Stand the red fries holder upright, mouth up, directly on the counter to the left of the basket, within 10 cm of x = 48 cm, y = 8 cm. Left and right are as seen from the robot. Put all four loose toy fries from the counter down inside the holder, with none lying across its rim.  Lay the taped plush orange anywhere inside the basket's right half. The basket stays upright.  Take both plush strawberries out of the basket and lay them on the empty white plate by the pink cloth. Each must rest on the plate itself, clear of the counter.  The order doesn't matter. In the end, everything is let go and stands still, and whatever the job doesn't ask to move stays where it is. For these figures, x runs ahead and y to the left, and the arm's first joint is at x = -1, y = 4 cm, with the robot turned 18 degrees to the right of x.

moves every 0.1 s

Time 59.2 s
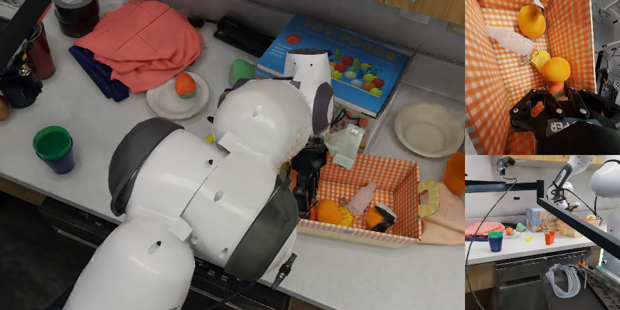C557 R540760378506587451465456418042e493634321

R500501502
R501501502
R501500502
hold
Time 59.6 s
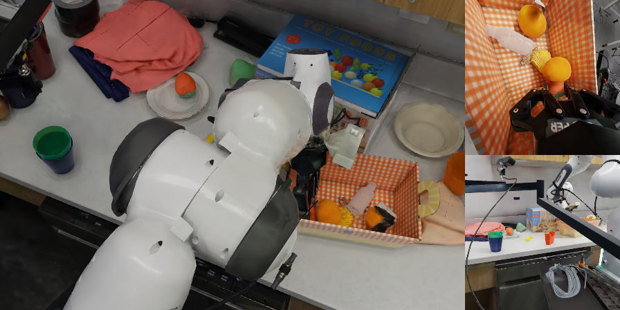C557 R540760379506587451464456418042e493634321

hold
hold
hold
hold
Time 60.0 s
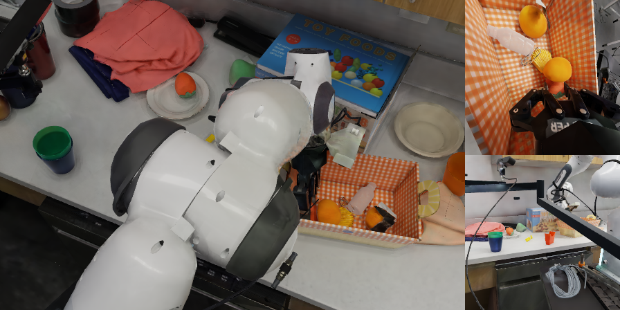C557 R540760379506587451464456418042e493635321

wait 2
R496490506501500500490
R493479512502500500490
R492466519505500501490
R491455522507500501490
R491451517511500502490
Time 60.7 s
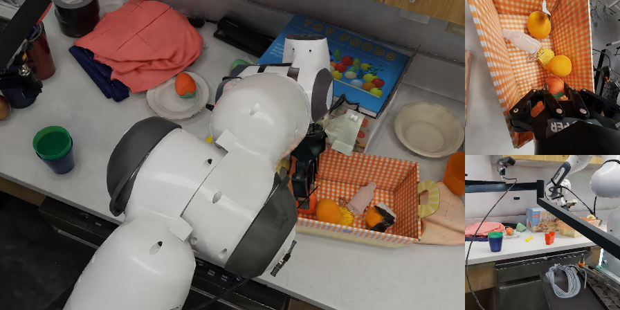C557 R539754386507589455464460416042e492633321

R491450510514500503490
R492453503519500504490
R493457497524499505490
R491461491527499505490
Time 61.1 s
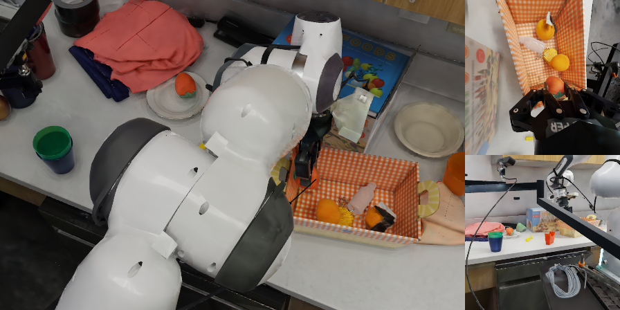C557 R539742392503596473464476410042e490625314

R488462488528498504490
R478463495524502503490
R469463503521505503490
R460471513514507502490
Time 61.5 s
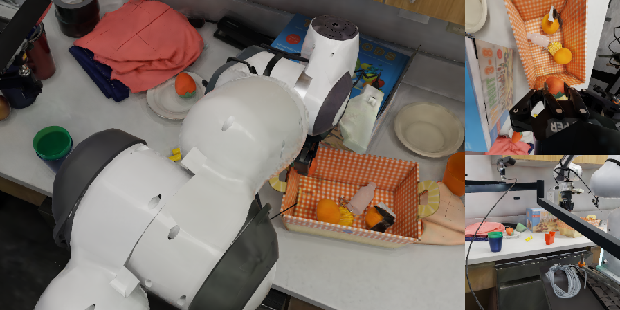C557 R536733395498600497462496408042e485615303

R458479520510508502490
R458485524507510502490
R468491519505509502490
R469493519505509502490
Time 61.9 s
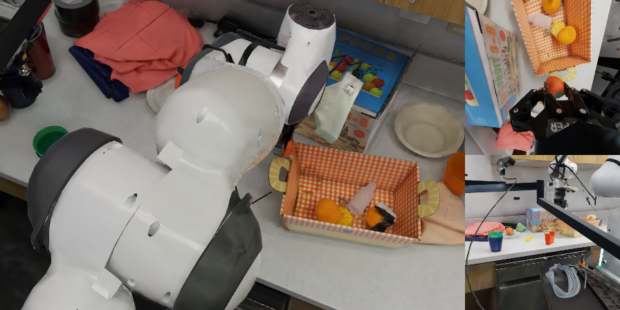C557 R525729403496600503455501411042e481613303

R468494521505510502490
R465494526505511502490
R470495522505509502490
R468498524505509502490
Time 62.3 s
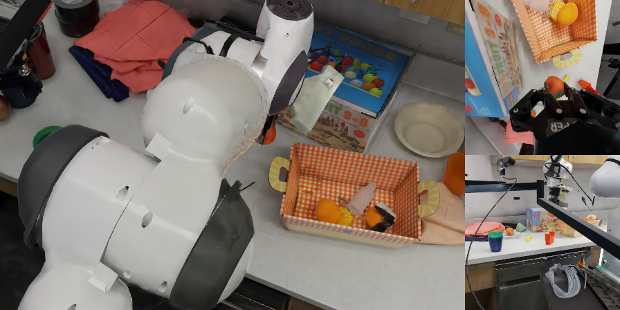C557 R516728410494600506447502415042e479613305

R467500525505510503490
R464502529506511504490
R470502524505509503490
R470504526505509503490
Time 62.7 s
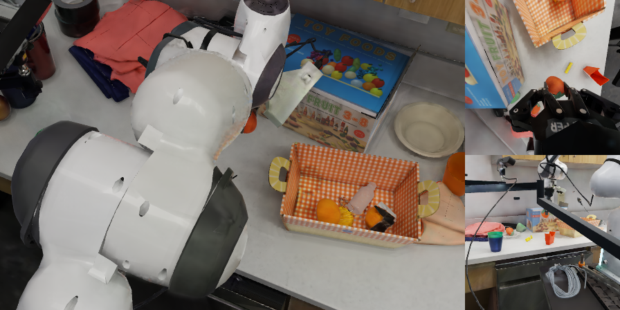C557 R506729417493599510440504420042e478614307

R469504527505510504490
R465505531505511504490
R471504527505509504490
R471505528505510504490
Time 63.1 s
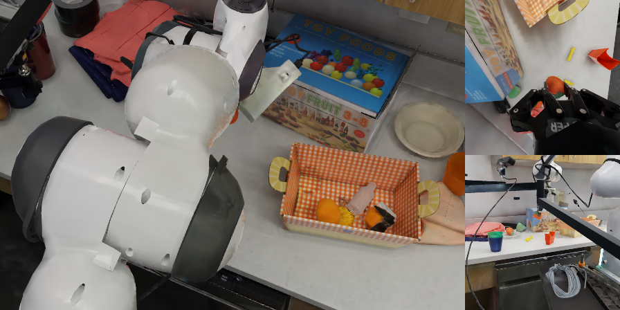C557 R496731424491599514433505426042e477615311

R470506529506512504490
R467508532507515505490
R473506526506512504490
R473508526506512504490
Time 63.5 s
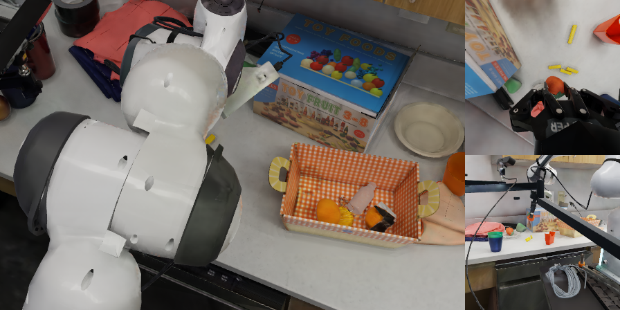C557 R487733432490598519425505434042e476618315

R474509528506514505490
R471511531507516505490
R477510525506513504490
R475511526506513504490
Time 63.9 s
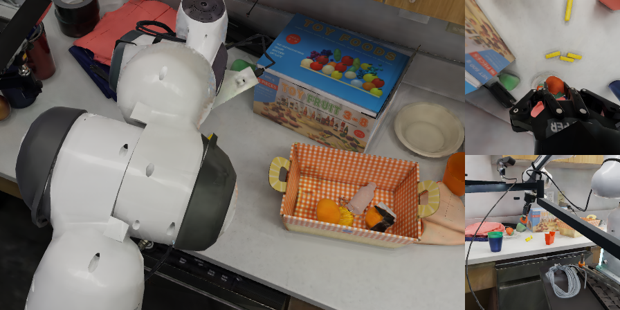C557 R478737440488596526417505445042e475620319

R475511527506514504490
R472512531507516504490
R477509525505513503490
R479516525505511503490
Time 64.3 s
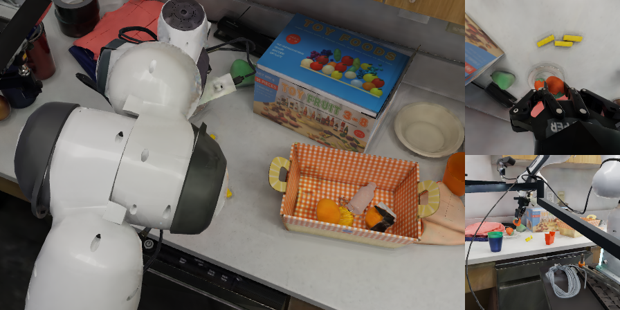C557 R469741447488594531410503457042e472624324

R483521524505510502490
R486523524505510502490
R492526520504507501490
R497525516503504500490
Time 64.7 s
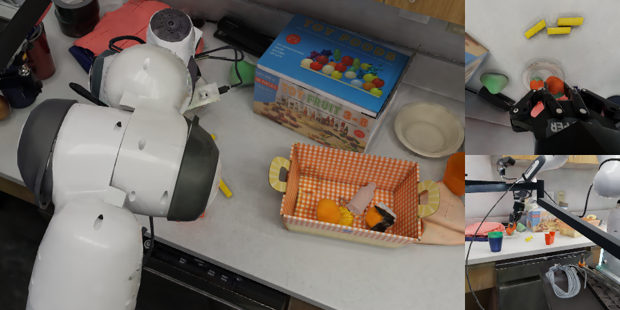C557 R463749452488593534407501464041e470629330

R502521512503502499490
R505516510503502498490
R505509508503501498490
R504506507502501498490
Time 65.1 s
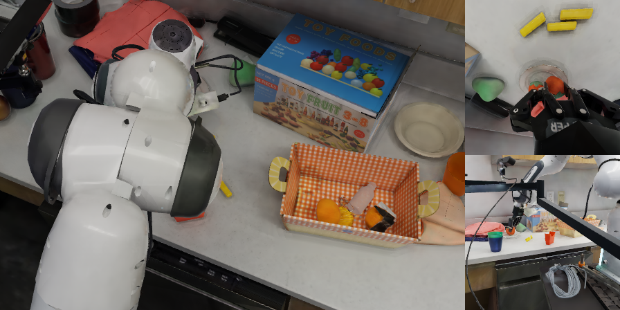C557 R463755453487593535406500465041e471634334

R504504507502501498490
R504504507502501497490
R504505506502501497490
R503506506502500497490
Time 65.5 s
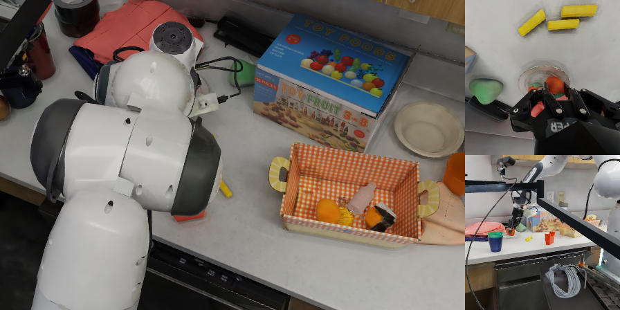C557 R463758454487593535406500466041e471635335

R503506506502500497490
R504503506503500498490
R505500505503500498490
R505498504503500497490
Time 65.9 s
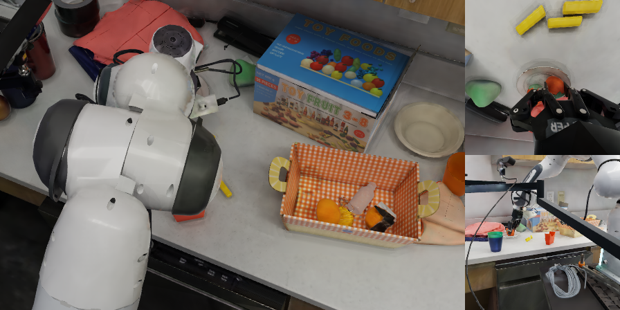C557 R463760455487593535406500466041e471637336

R505497503502500497490
R505496503502500497490
R505496503502500497490
R504496502
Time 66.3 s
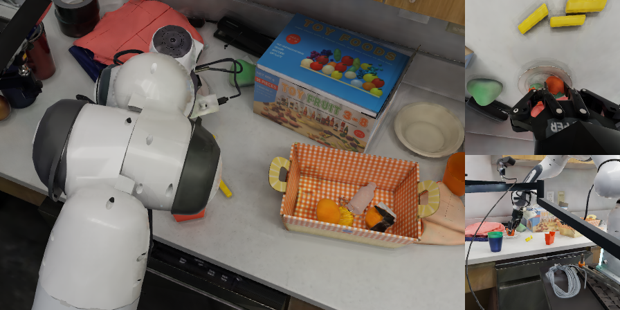C557 R463760455488593536406502465041e470637336

R502497501
R501497500
R501497499
R501497498
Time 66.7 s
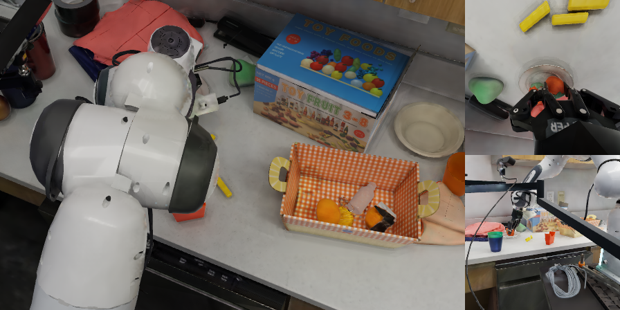C557 R464759456490592537406503466041e470637336

R501498498
R501498498
R500498498
R500498497
R500499497
R500500497
R499500497
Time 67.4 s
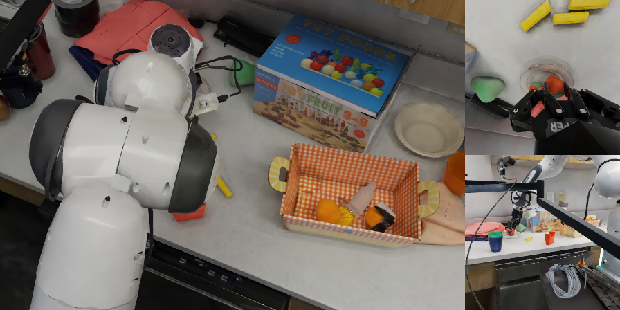C557 R464759456490592537406503466041e470637336

R499501496
R499501496499500500529
R499500497499500500529
R500500497500500500529
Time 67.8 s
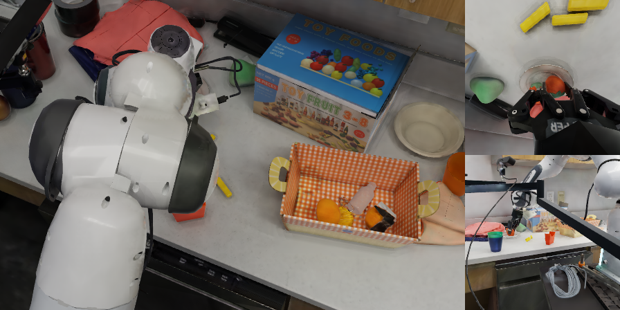C557 R464759456490592537406503466056e469637336

R500499498500500500522
R500500499500500500508
hold
hold
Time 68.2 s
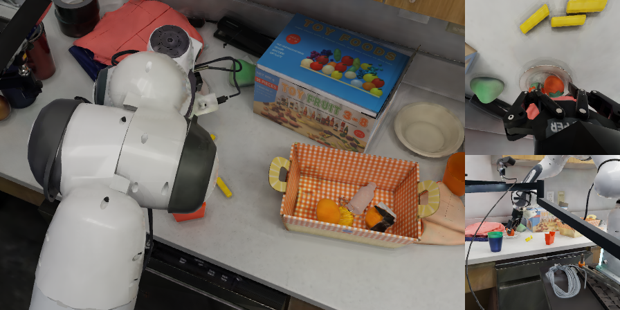C557 R464759455490593537406503466071e469636335

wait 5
R502487495
R504473489
R509467483499503501500
R512466477497507502500
R512474476493513503489
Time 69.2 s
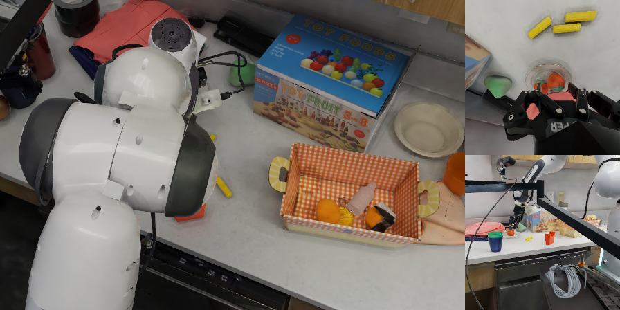C557 R467751452492593537405504470070e469631332

R511484477491518504489
R511492480490522504489
R512498483489524504500
R512501485489524504490
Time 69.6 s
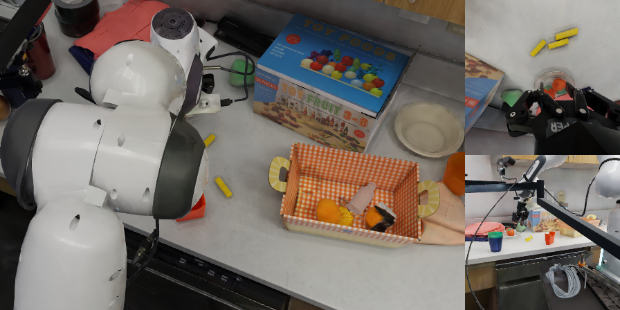C557 R473749446497596528400500491059e467626329

R512501487490524504491
R513500489490524505491
R513500491490525505500
R513499493490525505490
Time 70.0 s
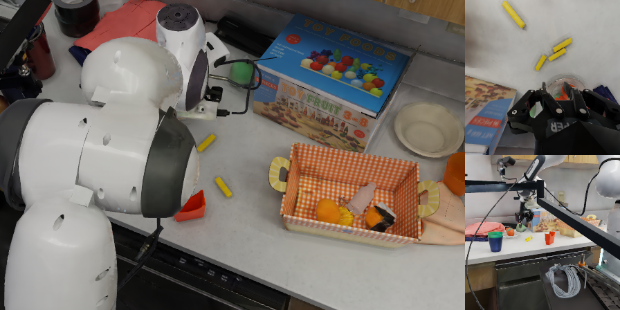C557 R479750440501598518401498517050e464625328

R512500494490524504490
R511500495491524505491
R511501496491524505500
R510503497491524505493
